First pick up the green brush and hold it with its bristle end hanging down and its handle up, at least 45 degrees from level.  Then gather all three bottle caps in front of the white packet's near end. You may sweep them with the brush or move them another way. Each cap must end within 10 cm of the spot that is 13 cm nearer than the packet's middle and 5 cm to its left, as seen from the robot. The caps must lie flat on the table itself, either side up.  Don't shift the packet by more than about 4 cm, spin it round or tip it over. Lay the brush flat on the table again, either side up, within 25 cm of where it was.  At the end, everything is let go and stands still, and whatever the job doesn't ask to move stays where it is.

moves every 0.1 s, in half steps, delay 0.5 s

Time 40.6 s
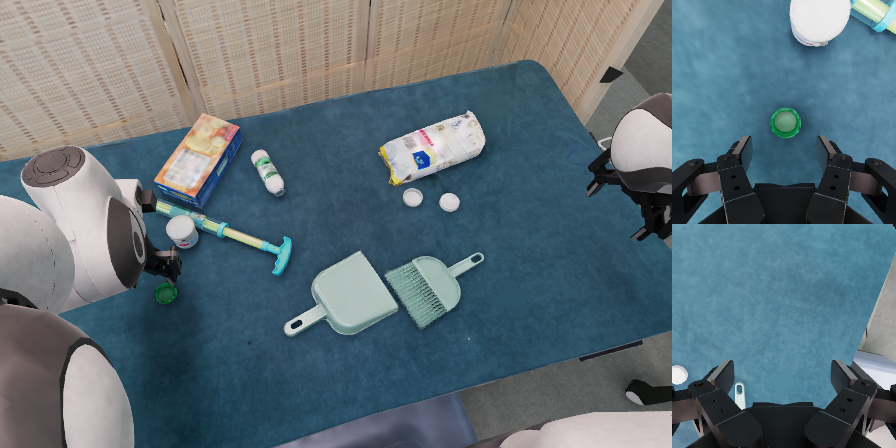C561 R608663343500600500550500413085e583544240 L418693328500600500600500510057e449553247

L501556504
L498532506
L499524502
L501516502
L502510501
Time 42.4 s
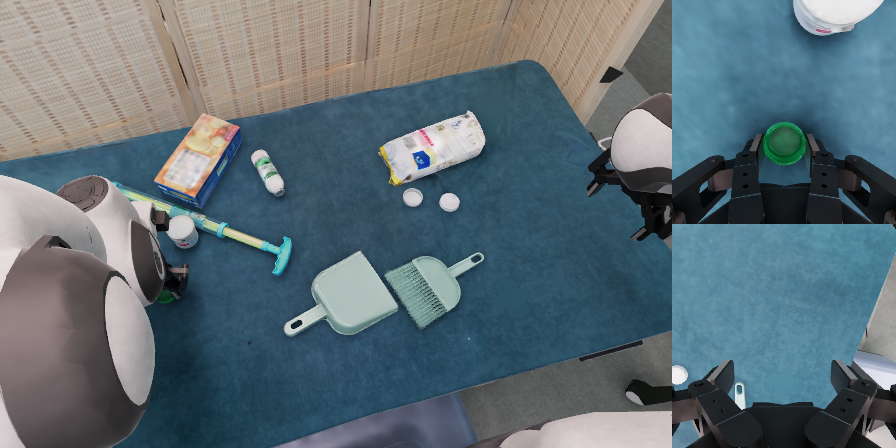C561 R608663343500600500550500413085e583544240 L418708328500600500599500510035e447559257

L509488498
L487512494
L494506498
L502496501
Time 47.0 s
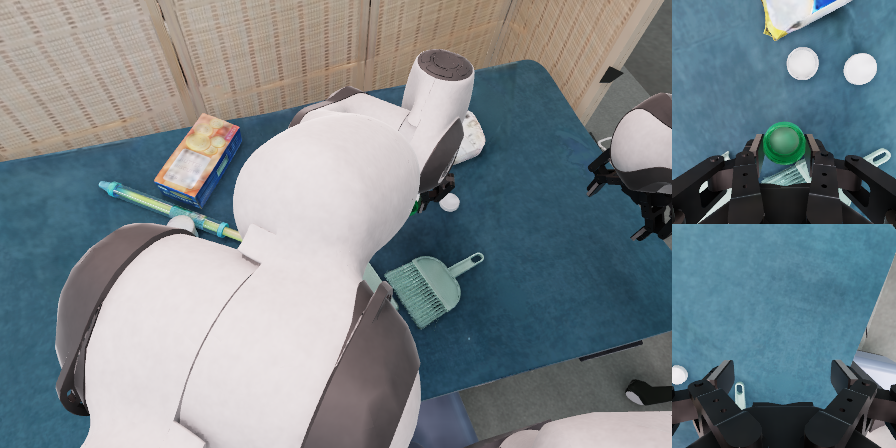C561 R608663343500600500550500413085e583544240 L533687364500600501600500495035e483573268

L521556512
L508548507
L499536502
L501528502
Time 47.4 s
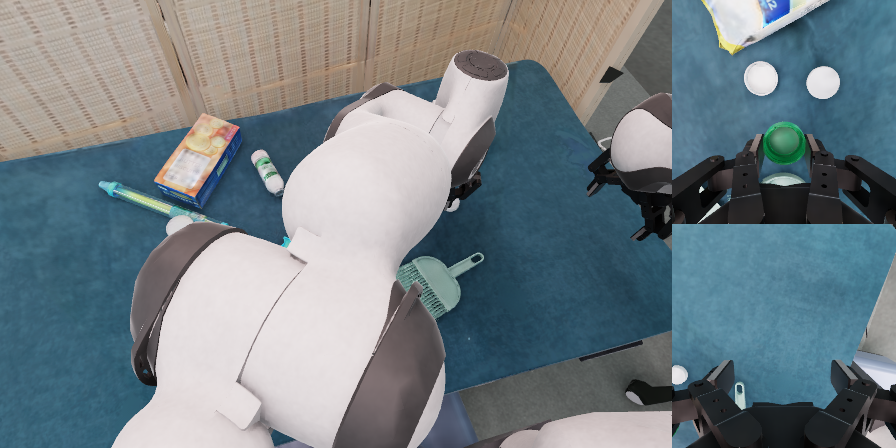C561 R608663343500600500550500413085e583544240 L544693367500600500600500493035e489582272

L504516501
L503512503
L501508502500500500518
L501506502500500500518
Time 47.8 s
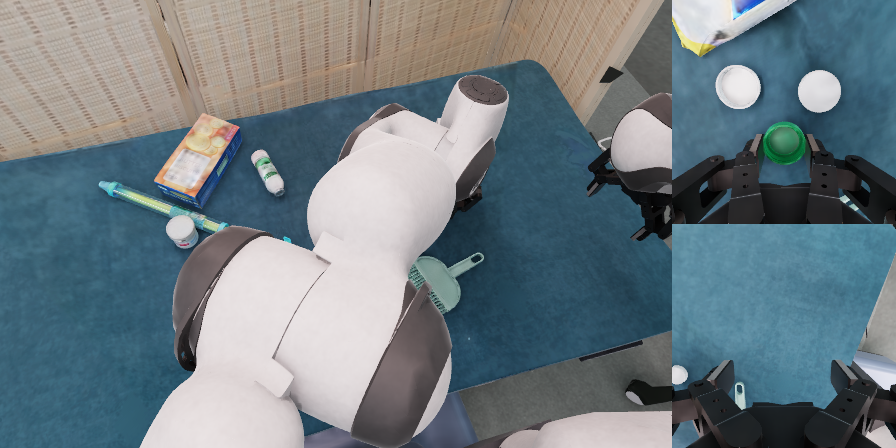C561 R608663343500600500550500413085e583544240 L547705368500600500600500493035e492590276

L502504501501500498518
L502504501501500498510
L502486501
L502470499
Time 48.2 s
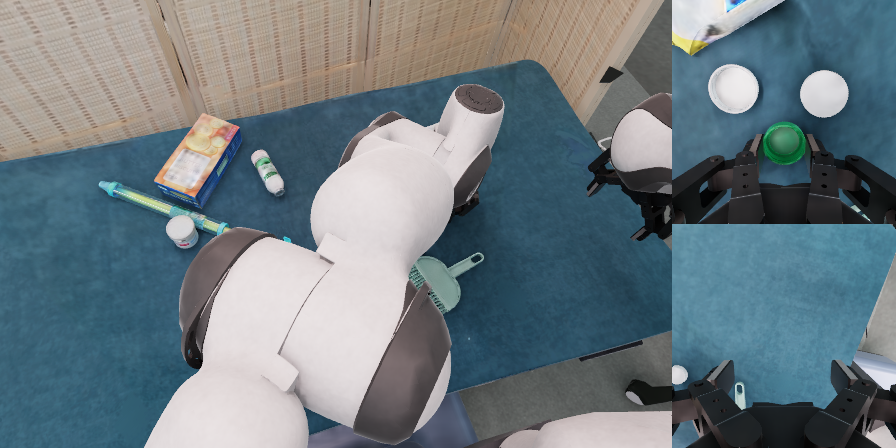C561 R608663343500600500550500413085e583544240 L547708368500600500600500493035e493592277

L500430494500500500512
L495404488500500500512
L488388478500500500530
L484392468498500499522
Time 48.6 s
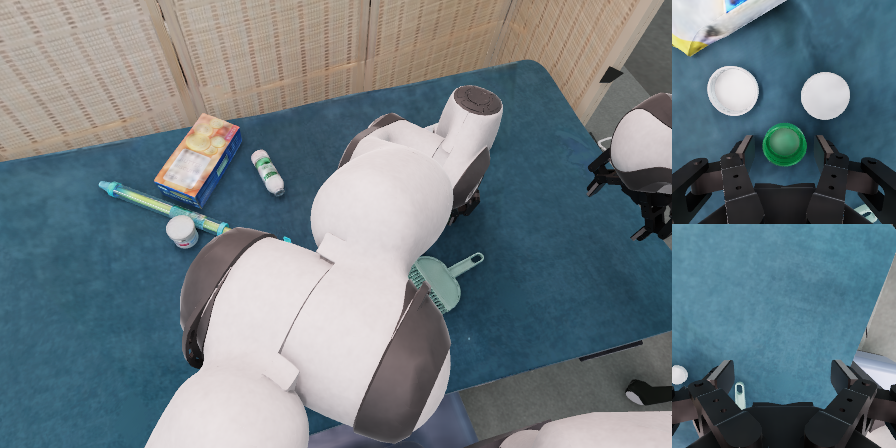C561 R608663343500600500550500413085e583544240 L547708368500600500600500493053e492591276

L479400458498500499521
L475402455498500499513
L484444470
L497488489
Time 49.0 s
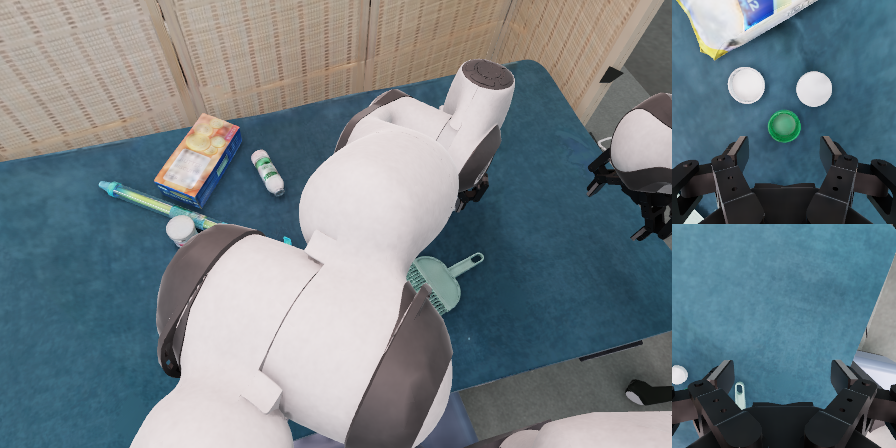C561 R608663343500600500550500413085e583544240 L547692368500600501600500493064e490583272

L506520502
L505510504
L502492501
L501494498
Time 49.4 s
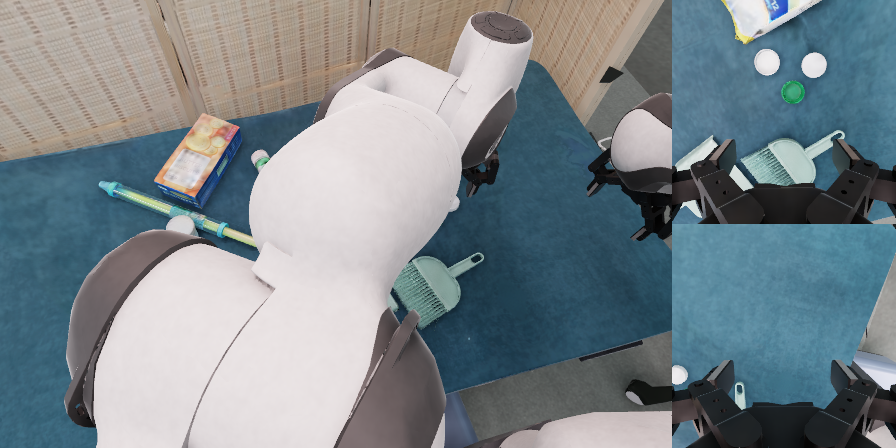C561 R608663343500600500550500413085e583544240 L543670360500600500600500493085e485569264

L501504498
L502506501
hold
hold
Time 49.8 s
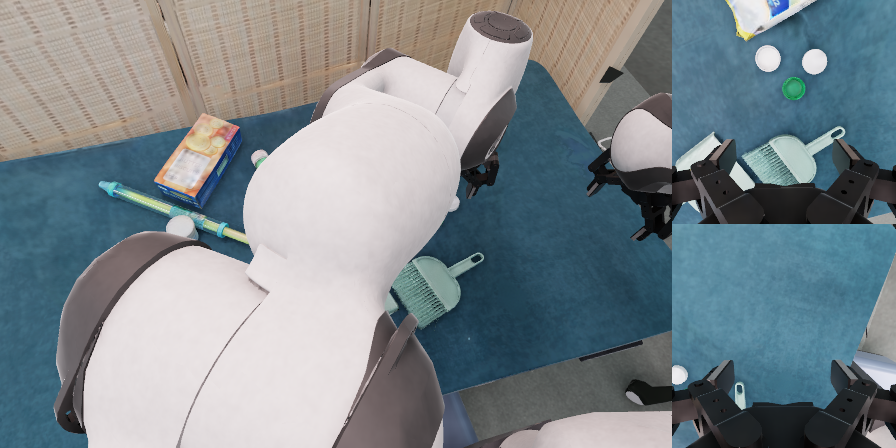C561 R608663343500600500550500413085e583544240 L543671360500600500600500493085e485568263

hold
hold
hold
hold
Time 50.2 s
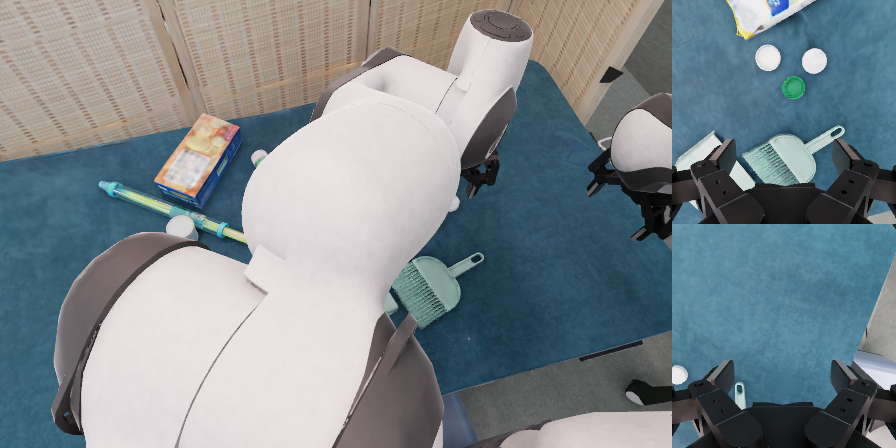C561 R608663343500600500550500413085e583544240 L543671360500600500600500493085e485568263

hold
hold
hold
hold
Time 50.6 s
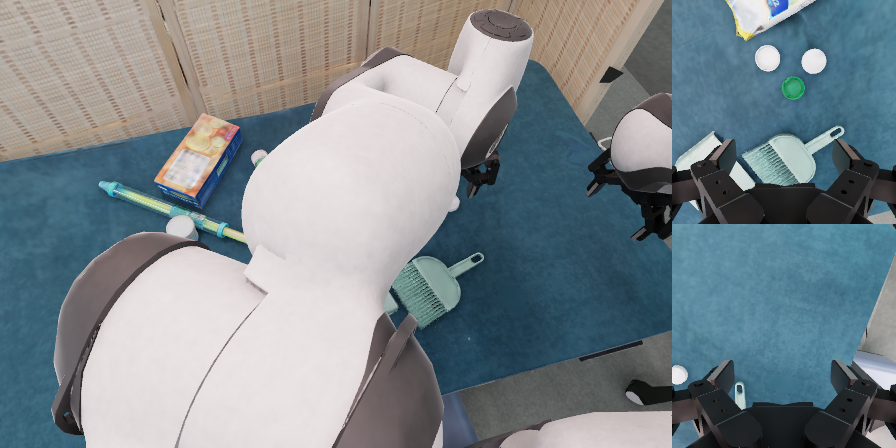C561 R608663343500600500550500413085e583544240 L543671360500600500600500493085e485568263

hold
hold
hold
hold
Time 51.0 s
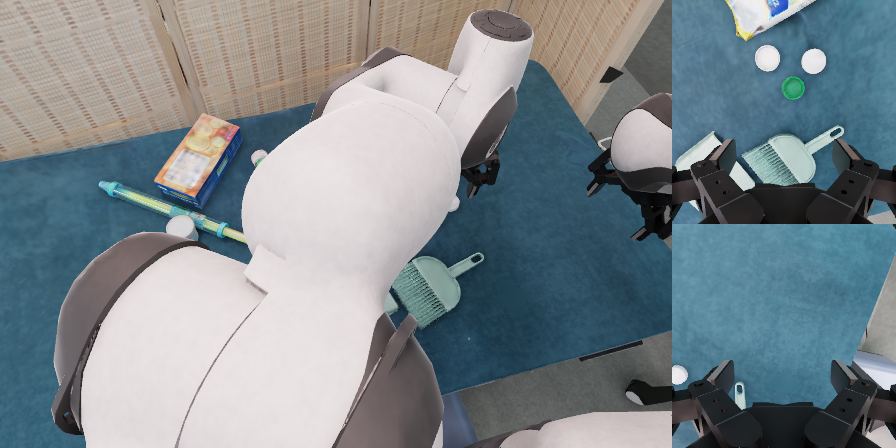C561 R608663343500600500550500413085e583544240 L543671360500600500600500493085e485568263

done
